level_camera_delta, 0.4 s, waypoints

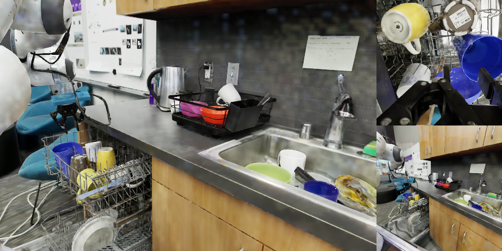R -492 332 1023, 6 99 10, -81 11 -57, 42. Camera 304, 1 28 96, 100 -4 0

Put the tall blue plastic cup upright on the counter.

R499589506497500500499
